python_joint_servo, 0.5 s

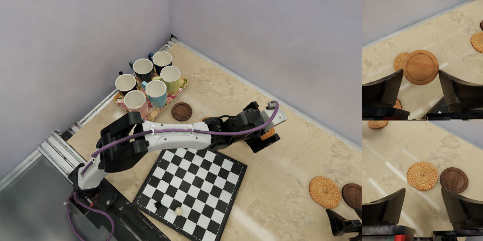R joints -29 119 73 -6 -60 -47, 465 -410 65, 69 60 -40, 65 -76 0, 88. L joints -37 129 97 5 -8 -3, 516 -50 115, 79 -42 -45, -47 -88 -1, 87. Camera 142 -1 762, 32 27 -91, 62 -78 -1
right.servo_j([-0.512, 2.071, 1.280, -0.103, -1.042, -0.829])
right.gripper.move(0.088)
left.servo_j([-0.640, 2.247, 1.699, 0.079, -0.139, -0.056])
left.gripper.move(0.087)

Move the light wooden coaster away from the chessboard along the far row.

right.gripper.move(0.089)
left.servo_j([-0.725, 2.446, 1.908, 0.099, -0.157, -0.070])
left.gripper.move(0.069)
